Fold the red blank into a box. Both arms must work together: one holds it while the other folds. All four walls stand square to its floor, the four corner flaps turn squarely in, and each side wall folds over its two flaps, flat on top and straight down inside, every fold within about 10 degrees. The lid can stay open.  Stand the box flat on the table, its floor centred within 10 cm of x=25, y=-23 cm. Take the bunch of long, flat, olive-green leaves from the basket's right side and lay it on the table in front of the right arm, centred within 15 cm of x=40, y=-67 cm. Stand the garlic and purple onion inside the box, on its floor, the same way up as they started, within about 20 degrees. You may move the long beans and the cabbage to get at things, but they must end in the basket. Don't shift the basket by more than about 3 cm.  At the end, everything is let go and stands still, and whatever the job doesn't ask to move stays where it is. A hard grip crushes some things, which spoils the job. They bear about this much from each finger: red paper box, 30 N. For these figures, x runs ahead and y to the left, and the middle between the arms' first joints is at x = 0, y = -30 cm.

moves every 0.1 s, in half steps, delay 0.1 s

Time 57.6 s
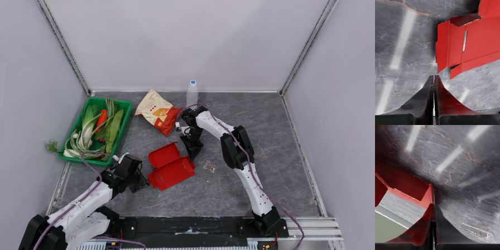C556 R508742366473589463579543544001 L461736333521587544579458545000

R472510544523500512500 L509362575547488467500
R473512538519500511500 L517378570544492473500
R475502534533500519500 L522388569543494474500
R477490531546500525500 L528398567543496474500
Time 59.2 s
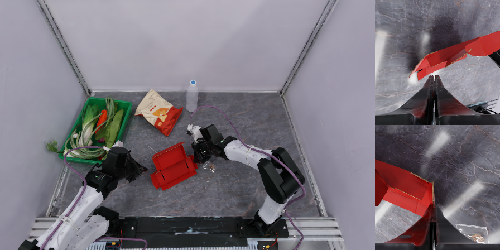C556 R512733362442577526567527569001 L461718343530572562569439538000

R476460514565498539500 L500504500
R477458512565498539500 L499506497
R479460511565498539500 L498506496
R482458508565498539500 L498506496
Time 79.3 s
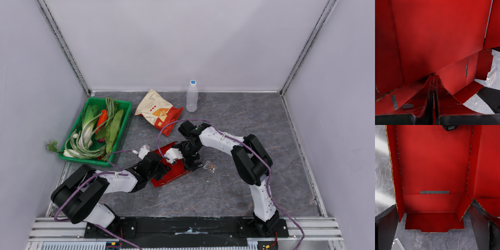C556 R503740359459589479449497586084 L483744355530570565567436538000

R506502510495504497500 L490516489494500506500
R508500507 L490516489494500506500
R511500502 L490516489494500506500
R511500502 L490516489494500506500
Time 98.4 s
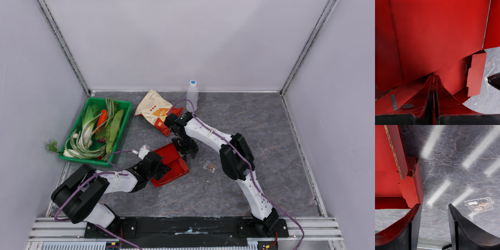C556 R506734364502600499586499551033 L484744355530570565566436538000

R484518495 L491516488494502506500
R483518497 L491516488494502506500
R483518497 L491516488494502506500
R485516498 L491516488494502506500
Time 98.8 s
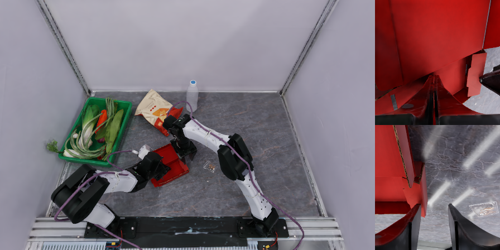C556 R504736363502600499586499551033 L484744355530570565566436538000

R488518497 L491516488494502506500
R492518498 L491516488494502506500
R497514498 L491516488494502506500
R496508500 L491516488494502506500
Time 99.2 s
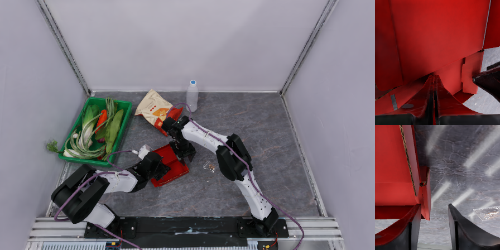C556 R503739362503600498586499551033 L484744355530570565566436538000

R494504503 L491516488494502506500
R494500503 L491516488494502506500
R494500503 L491516488494502506500
R495500501 L491516488494502506500
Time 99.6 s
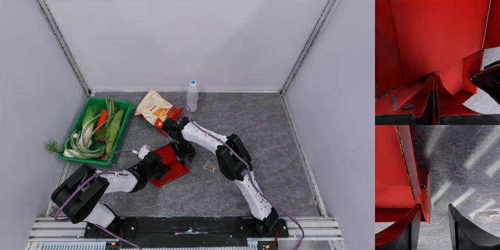C556 R503740362502600498586499551033 L484744355530570565566436538000

L491516488494502506500
L491516488494502506500
L491516488494502506500
L491516488494502506500
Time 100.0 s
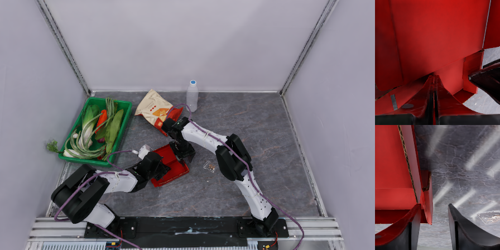C556 R503740362502600499587499550033 L484744355530570565566436538000

L491516488494502506500
L491516488494502506500
L491516488494502506500
R499504502 L491514488494502506500
R499510502 L491516488494502506500
R499512502 L491516488494502506500
R497514501500500500492 L491516488494502506500
R495514497498500499492 L491516488494502506500
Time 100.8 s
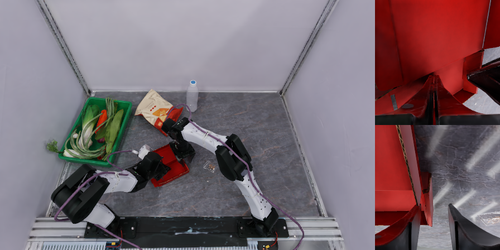C556 R503741362502600499587499550033 L484744355530570565566436538000

R491512495498500499484 L491516488494502506500
R490512494499498497489 L491516488494502506500
R490510497499500497492 L491516488494502506500
R494508499 L491516488494502506500
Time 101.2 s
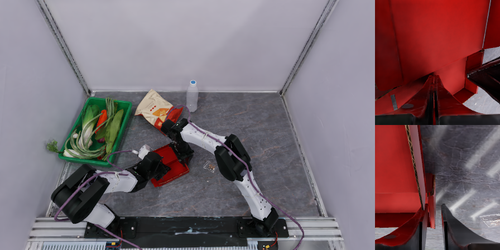C556 R502742361502600499586499550017 L484744355530570565566436538000

R495504504 L491516488494502506500
R496500507 L491516488494502506500
R497500505 L491516488494502506500
R496500507 L491516488494502506500
R496498507 L491516488494502506500
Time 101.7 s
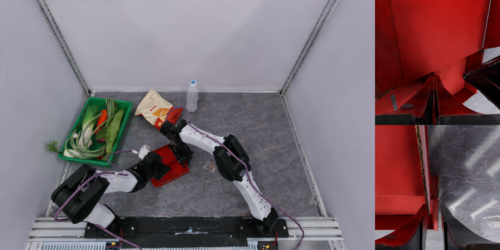C556 R501743360503600498586499550016 L484744355530570565566436538000

R497498505 L491516488494502506500
R500496504 L491516488494502506500
R501496503 L491516488494502506500
R501496503 L491516488494502506500
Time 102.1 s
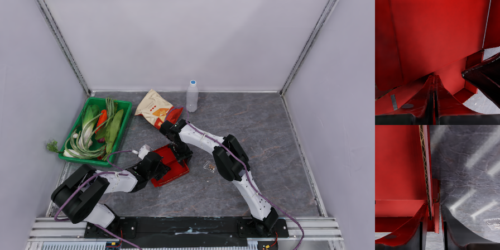C556 R501743361502600498587499550016 L484744355530570565566436538000

L491516488494502506500
L491516488494502506500
L491516488494502506500
L491516488494502506500
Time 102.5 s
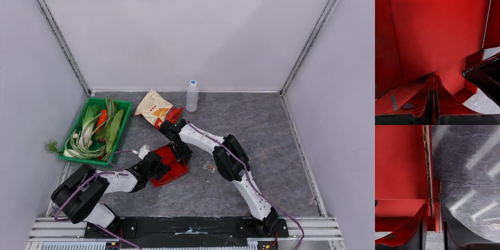C556 R500742361502600499587499550016 L484744355530570565566436538000

L491516488494502506500
L491516488494502506500
L491516488494502506500
L491516488494502506500
R504500500500500500492 L491516488494502506500
R504500500500500500492 L491516488494502506500
R504500500500500500486 L491516488494502506500
R503500499499498502492 L491516488494502506500
R501500498499498502494 L491516488494502506500
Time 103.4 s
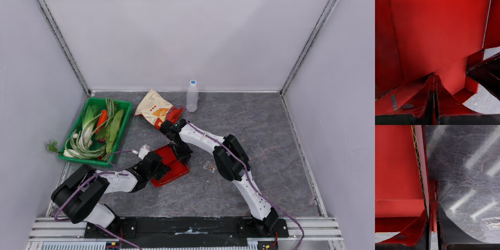C556 R501742362502600499587498550006 L484744355530570565566436538000

R501500498499498502495 L491516488494502506500
R501500498499498502495 L491516488494502506500
L491516488494502506500
R502500497 L491516488494502506500
R508498491497498498514 L491514488494502506500
R514498485494498494512 L491514488494502506500
R514480485494498494512 L491516488494502506500
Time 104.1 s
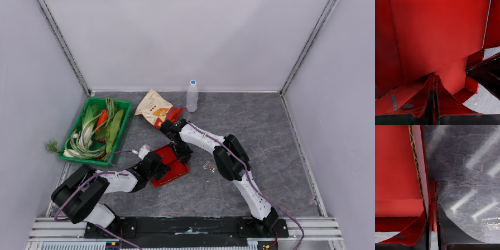C556 R501743361502600498587499550011 L484744355530570565566436538000

R508458491 L491516488494502506500
R497442498502500501500 L491516488494502506500
R482428510506500506500 L491516488494502506500
R480436514509500508500 L491516488494502506500
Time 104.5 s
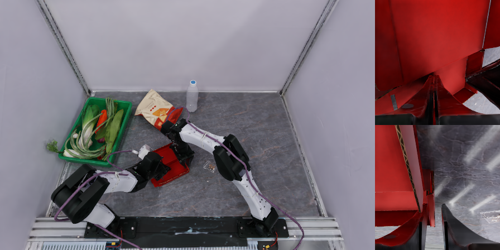C556 R503741360505600495586498550017 L484744355530570565566436538000

R485448510508500507500 L491516488494502506500
R495468501 L491516488494502506500
R496472500 L491514488494502506500
R493472500 L491516488494502506500
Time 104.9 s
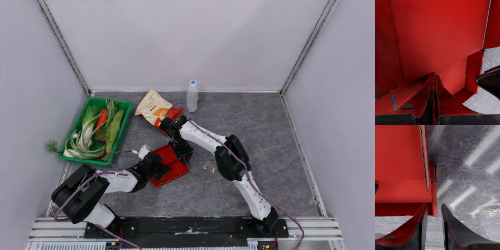C556 R501737361503600497586499550017 L484744355530570565566436538000

R492472502 L491516488494502506500
R492474502 L491516488494502506500
R491478504 L491516488494502506500
R495484501 L491516488494502506500
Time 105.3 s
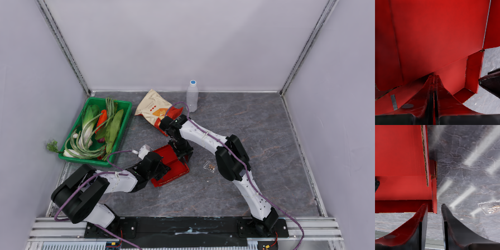C556 R501735361503600498586499550017 L484744355530570565566436538000

R496494500 L491516488494502506500
L491516488494502506500
R498504499 L491516488494502506500
R500504500 L491516488494502506500
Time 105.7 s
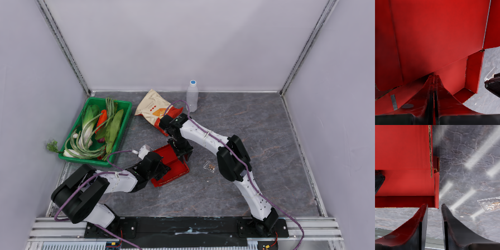C556 R500733361501600499586500551017 L484744355530570565566436538000

R500504500 L491516488494502506500
R500504500 L491516488494502506500
R500504500 L491516488494502506500
R500504500 L491516488494502506500
R500504500 L491514488494502506500
R500504500 L491516488494502506500
R500504500 L491516488494502506500
R494502503500504516500 L491516488494502506500
R486502504501506531500 L491514488494502506500
R482498503501508545496 L491516488494502506500
R474490513505510559500 L491516488494502506500
R464484525508512565493 L491514488494502506500
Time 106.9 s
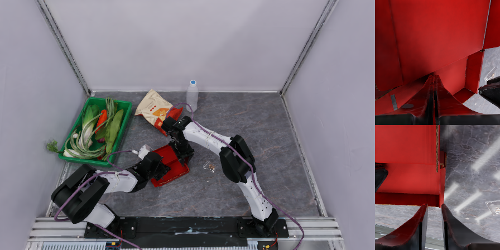C556 R501734358492600496587508549016 L484744355530570565566436538000

R457484530509512571495 L491516488494502506500
R450484529509510571495 L491516488494502506500
R450484526509508571500 L491516488494502506500
R452480525509508571500 L491516488494502506500
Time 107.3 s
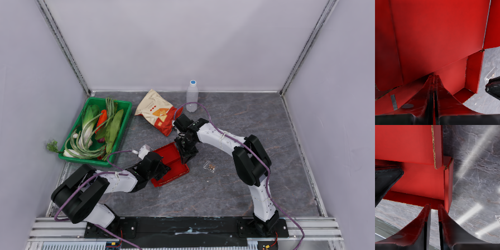C556 R499733360466594500585531543009 L484744355530570565566436538000

R455476525509508571500 L491516488494502506500
R468486523509510563492 L491516488494502506500
R479494520510510557492 L491516488494502506500
R474502517510508543500 L491516488494502506500
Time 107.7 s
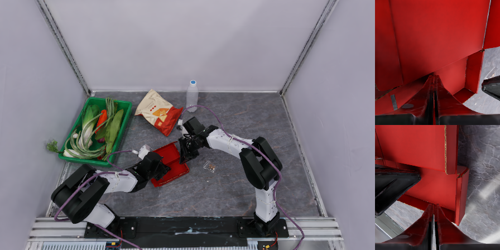C556 R497733360443582503576552539001 L484744355530570565566436538000

R466506515511504532500 L491516488494502506500
R458510512512500523500 L491516488494502506500
R460522502510496518500 L491516488494502506500
R469540493505494512500 L491516488494502506500
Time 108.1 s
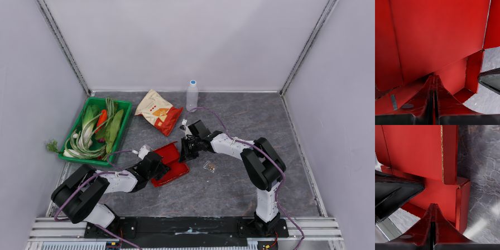C556 R494734362434574508571559538000 L484744355530570565566436538000

R481552493500496507500 L491516488494502506500
R492564493 L480528474486502512500
R500568488495498501500 L471542462480502518500
R499554490 L468516460481504517500
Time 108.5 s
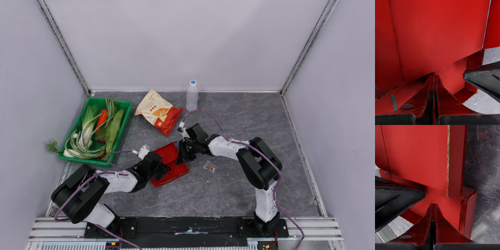C556 R492738361432573508570560539000 L484744355530570565566436538000

R497538494 L463490460484504516500
R496526495 L460470458489510519500
R496522495 L469452466499518518500
R497522494 L479444485508528518514
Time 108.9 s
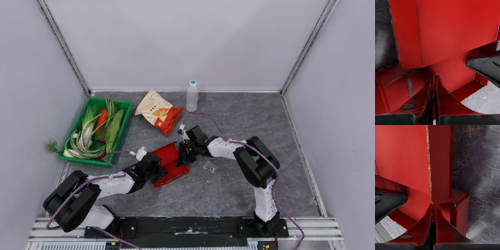C556 R492741360433574507570560538000 L479744349526576559572444541000

R497522494 L491434504518536517508
R497522494 L500432516523540516509
R500518496 L503434518525544517500
R504518498 L506436517526544515507
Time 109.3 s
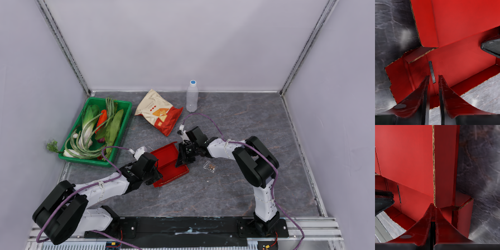C556 R491742360430571506568563539000 L474742344523581555585456530008

R508516498 L507434520526546515507
R511516497499502495500 L508432521529546515510
R511516497500502493500 L509430524529546515506
R511516497500502493500 L509430524530546513509
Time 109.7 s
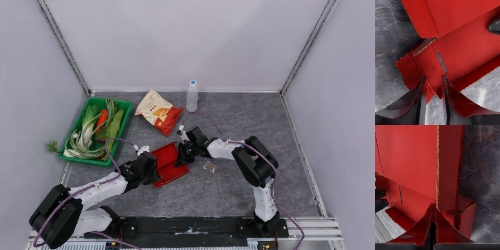C556 R490742360429570506566564540000 L470741342522582552594468510018

R511514497498502492500 L511430525530546513506
R511514497498502492500 L521432519529550510509
R511514497498502492500 L530434516526554506506
R511514497497502494500 L535438519524544498500
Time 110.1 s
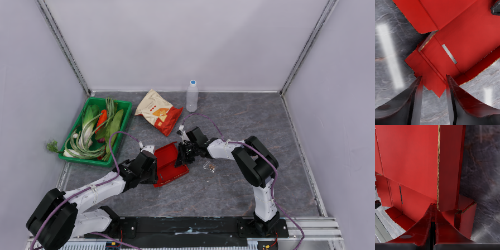C556 R490742360429570506566564540000 L468739341522583551598481489028

R511514497497502494500 L536440521522544494509
R511514497497502494500 L536442526520546493508
R509514496497502494500 L538444527519552495514
R509512496497502494500 L538446530519556495509
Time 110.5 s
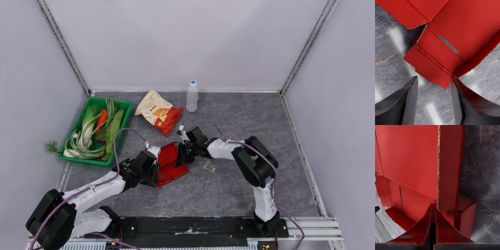C556 R490742360429570506566564540000 L468738339526585546594488469038

R509514496497502494500 L534454529515556497515
R511514497497502494500 L530460527514554499509
R511514497497502494500 L530460527515556497514
R509514496497502494500 L533460527515556497509
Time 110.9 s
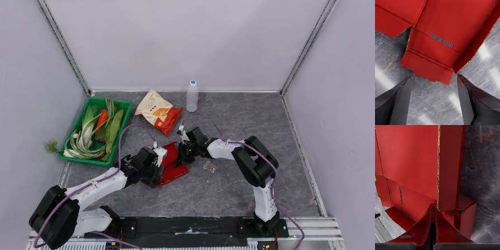C556 R490742360429570506566564540000 L468738339531587538585493447054

R511514497497502494500 L532460528515556497514
R511514497497502494500 L532460528515556497509
R509514496497502494500 L535458532515546495514
R509514496497502494500 L537458536512538491509
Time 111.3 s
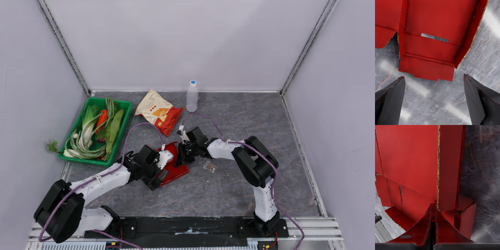C556 R490742360429570506566564540000 L468739338533590528570497428070

R509514496497502494500 L537458536513524487506
R511514497497502494500 L535458535514516485500
R511514497497502494500 L533458531516508481500
R509514496497502494500 L532458533516506481500
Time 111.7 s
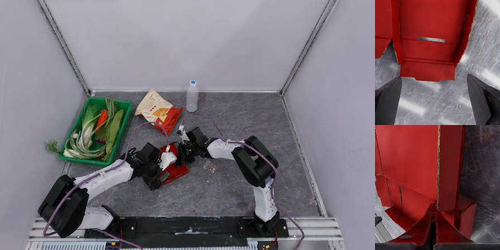C556 R490742360429570506566564540000 L469739339533592523561498421077

R509514496497502494500 L533456534514504480500
R511514497497502494500 L533456534514504480500
R511514497497502494500 L532460533514502480500
R511514497497502494500 L522470525512502484500
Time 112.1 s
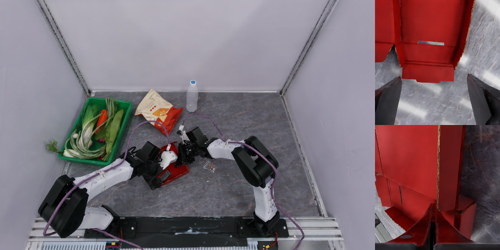C556 R490742360429570506566564540000 L471737340536590524560498420077

R509512496497502494500 L516480516511500490500
R509512496497502494500 L510488511506500494500
R509514496497502494500 L505494508
R511514497497502494500 L502498504
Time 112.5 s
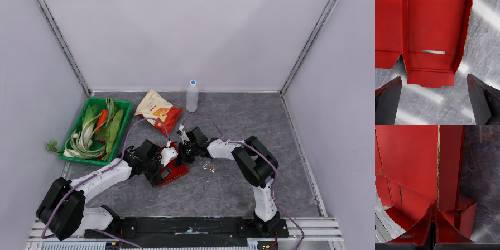C556 R490742360429570506566564540000 L473734342541587528559498419077

R511514497497502494500
R509514496497502494500
R509514496497502494500
R509514496497502494500 L499504497500514507508
R511512497497502494500 L500508496500528512508
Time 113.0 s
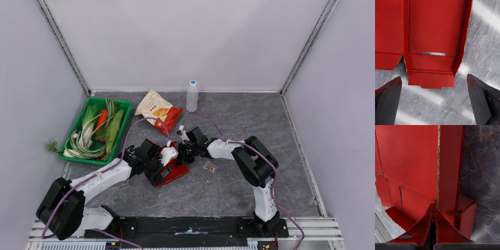C556 R490742360429570506566564540000 L473733343542587528559498419078

R511514497497502494500 L499508495498526511507
R509514496497502494500 L496514486496520511500
R509514496497502494500 L493516480492512509500
R511512497497502494500 L493514480491508507500
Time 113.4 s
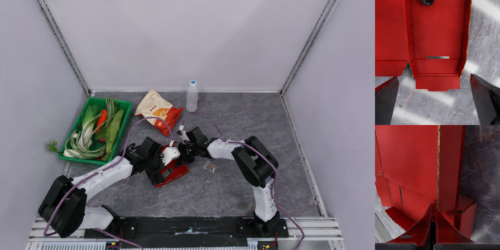C556 R490742360429570506566564540000 L474732345542586527552502414085

R509512496497502494500 L492514482491506507500
R511514497497502494500 L494514483491506507500
R509514496497502494500 L496512484492504505500
R509512496497502494500 L495510488495502504500
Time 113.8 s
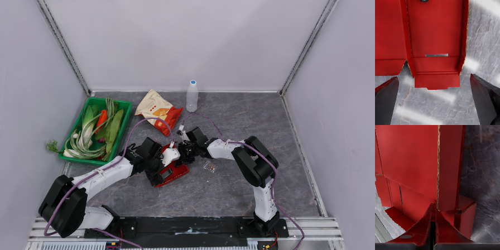C556 R490742360429570506566564540000 L473733344541588525550501413085

R509514496497502494500 L497504494
R511514497497502494500 L500502496
R511514497497502494500
R509514496497502494500
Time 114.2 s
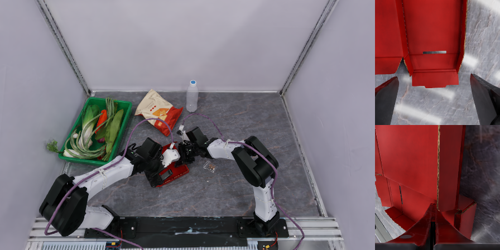C556 R490742360429570506566564540000 L473734343541588523549500413085

R511512497497502494500
R509512496497502494500
R509514496497502494500
R511514497497502494500 L493510500
R511512497497502494500 L488520497
R509512496497502494500 L492518505503498499500
R509514496497502494500 L501512510508500495500
